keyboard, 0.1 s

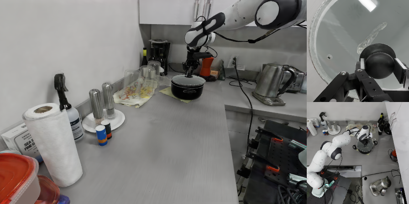R 267 331 1051, -3 100 7, -90 1 -44, 46. Camera 501, 1 47 88, 100 -2 0

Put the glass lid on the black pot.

> x40
